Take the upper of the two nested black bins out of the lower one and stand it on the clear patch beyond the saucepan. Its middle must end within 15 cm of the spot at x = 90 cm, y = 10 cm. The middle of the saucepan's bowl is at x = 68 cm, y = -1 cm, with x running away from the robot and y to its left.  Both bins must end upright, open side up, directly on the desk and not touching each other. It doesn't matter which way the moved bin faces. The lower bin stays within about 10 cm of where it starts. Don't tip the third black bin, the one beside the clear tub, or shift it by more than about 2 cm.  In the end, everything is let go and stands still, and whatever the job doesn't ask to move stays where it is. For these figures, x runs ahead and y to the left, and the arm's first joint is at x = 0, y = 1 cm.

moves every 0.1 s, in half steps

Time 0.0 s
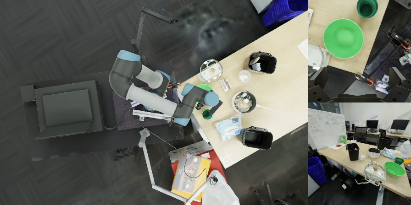C591 R569910249501600500434501425085

R510498494500504500500
R544490477499516498500
R589482451501532497500
R636482420502546496500
R669490393501558495500
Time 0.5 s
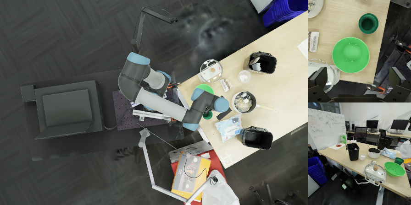C591 R586907239503600500420502440085

R696506371501568495500
R707526355503574494500
R708548344505574493500
R693568343505572493500
R672582350504566495500
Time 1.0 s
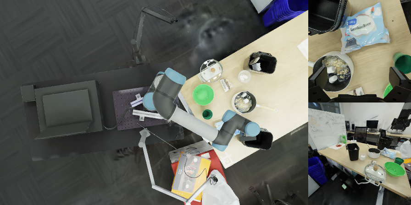C591 R632915206509600499401509491085

R641586368504558495500
R604578396502544496500
R562554435503528498500
R527528471502512499500
R507510492
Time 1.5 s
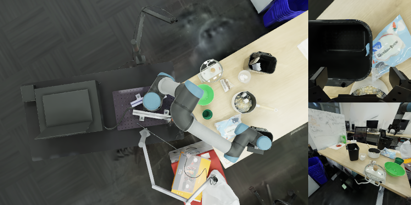C591 R650927188511599498402511517085

R499506498
R497504499
R497504499
R497504499
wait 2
R494512497501500502490
R487522494501498502490
R483530491501498502491
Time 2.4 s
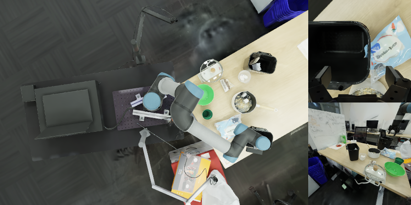C591 R649930188510599498402510517075

R490522494
R491520496500498500490
R491522496500498500490
R487530494500496500491
R492528493500496500490
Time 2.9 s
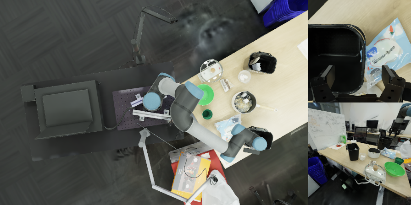C591 R646935187510600499402510516065

R494530494500496500490
R496528498500498500491
R499530498500500500489
R502532499500500500489
R502526499500500500489
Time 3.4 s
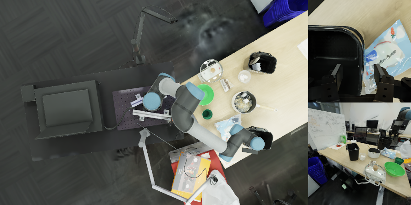C591 R646942186510599498402510514044

R501526502500500500489
R503528501500500500490
R503524501500500500491
R503522501500498500493
R501522502500498500493
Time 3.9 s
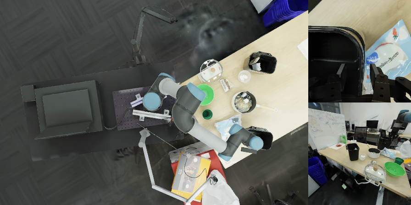C591 R646946185510599498402510514030

R501520502501500502467
R501510502501500502473
R501504502500500500475
R501502502500500500490
hold
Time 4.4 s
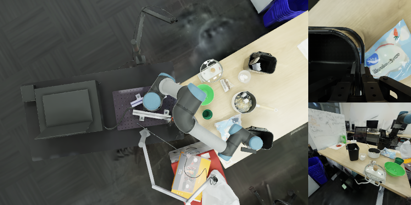C591 R646948185510599498402510514004

hold
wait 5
R501494502
R501486502
R501442502
R501398502
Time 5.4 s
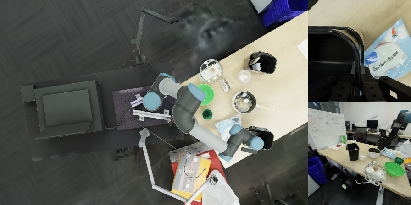C591 R646943186509600499401509514004

R502364499
R502362499
R503360498
R502360499
R502406499
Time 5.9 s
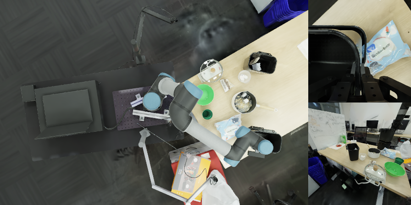C591 R647915185509600499401509514004

R500452500
R500488500
R500488500
R500488500
R500492500
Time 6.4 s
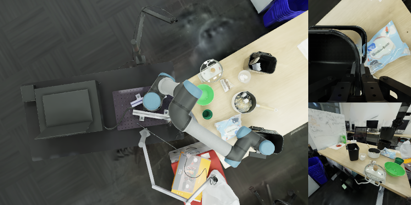C591 R647912185509600499401509514004

R500494500
hold
hold
hold
hold
R516500516
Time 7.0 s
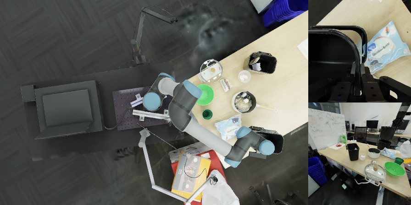C591 R647911186510600499402510514004

R558498561500496500497
R613498629
R652504696500492500497
R662512750500494500497
R602514674
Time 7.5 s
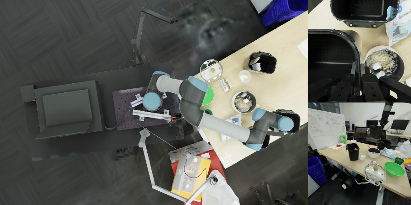C591 R673911222511599499401511510004

R587518688501496502497
R574522702501494502497
R583526748500494500497
R545524666
R518518575
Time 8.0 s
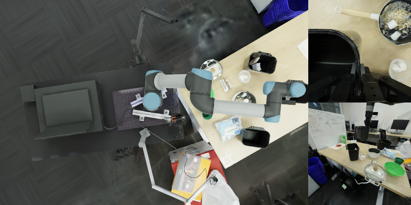C591 R688913263511599499401512507004

R504512519
R500510500
R502510499
R502510499
R502510499
R500508500
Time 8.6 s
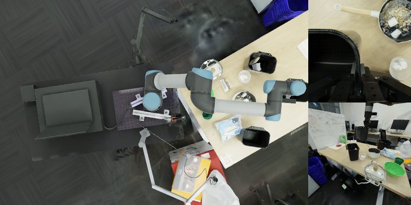C591 R688914264511599499401511507004

R500506500
R500504500
hold
hold
R506526503
R519592512
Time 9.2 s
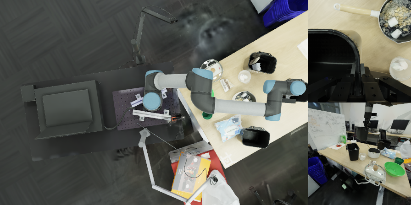C591 R689917264511599499401511507004

R528672525
R522724534
R508718534
R496656525
R495576512
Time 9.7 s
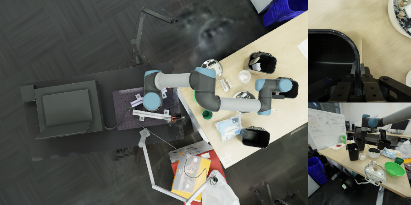C591 R692958270511599499401511507004

R498520504
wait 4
R500502500
R500504500
R500506500
R500506500
R500506500500498500497
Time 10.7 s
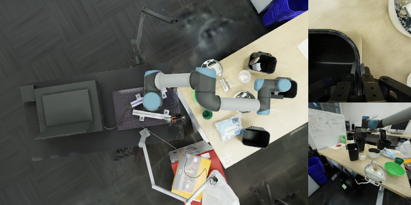C591 R692960270511599499401511507004

R498508501
R498506501
R498506501
R500504500
R500506500
R500506500
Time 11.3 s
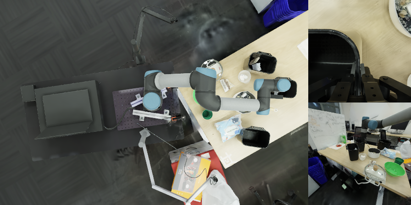C591 R692961271511599499401511506004

R500508500
R500500500
hold
hold
hold
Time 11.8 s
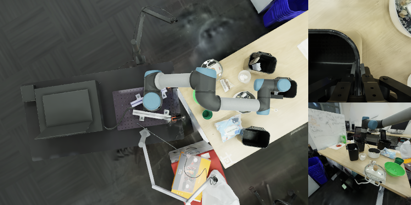C591 R692961271511599499401511506004

hold
R500500500500500500539
R500500500500500500539
R500498500500500500540
R500496500500500500535
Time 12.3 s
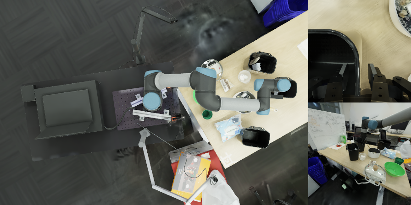C591 R692961271511599499401511506029

R497476499500500500540
R496458500500500500527
R493420500499500498533
R491396501499500498521
R491384501501500497516
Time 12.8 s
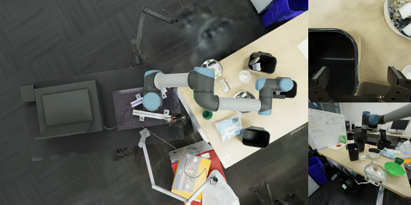C591 R690949271510599499401510506083

R492392502
R496430500
R499462498
R502486499
R502486499
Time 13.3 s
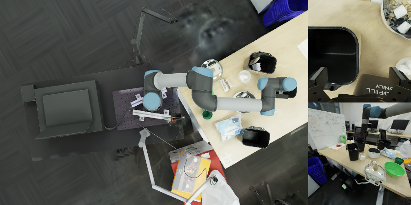C591 R689939271510599500401510506085

R501486497
R499492498
R499494498
hold
hold
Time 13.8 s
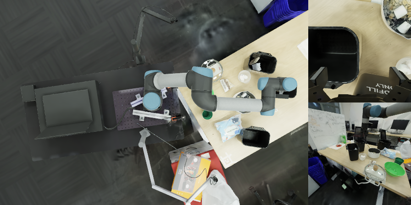C591 R689937271511599500401511506085

hold
hold
hold
hold
hold
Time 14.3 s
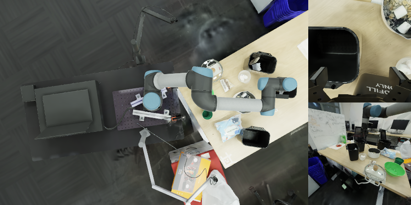C591 R689937271511599500401511506085

hold
hold
hold
hold
hold
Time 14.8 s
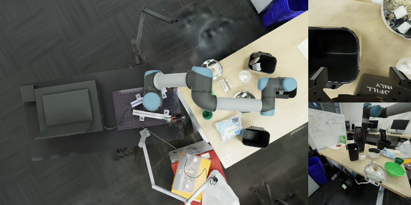C591 R689937271511599500401511506085

done
